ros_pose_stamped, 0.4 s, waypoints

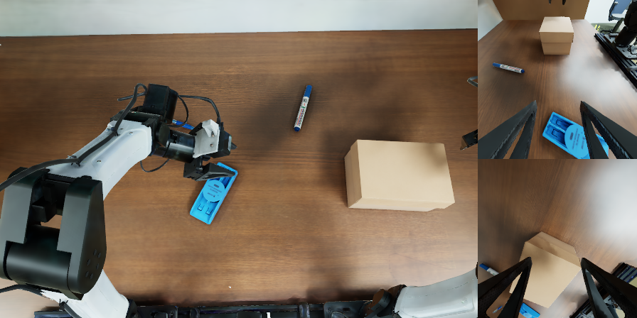R 289 -461 158, 11 -6 -99, -93 -35 -8, 72. L 320 36 122, -8 -86 -51, -100 8 2, 59. Camera 70 29 791, 35 -2 -94, -2 -100 1
right_pose: {position: {x: 0.2888, y: -0.4608, z: 0.1583}, orientation: {x: -0.820, y: 0.568, z: -0.061, w: 0.006}}
right_gripper: {position: 0.0725}
left_pose: {position: {x: 0.3199, y: 0.0361, z: 0.1224}, orientation: {x: 0.594, y: -0.633, z: 0.330, w: 0.371}}
left_gripper: {position: 0.0589}

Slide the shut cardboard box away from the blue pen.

right_pose: {position: {x: 0.2920, y: -0.4890, z: 0.1167}, orientation: {x: -0.674, y: 0.738, z: -0.007, w: -0.008}}
right_gripper: {position: 0.0783}
left_pose: {position: {x: 0.3199, y: 0.0359, z: 0.1229}, orientation: {x: 0.593, y: -0.633, z: 0.331, w: 0.371}}
left_gripper: {position: 0.0601}
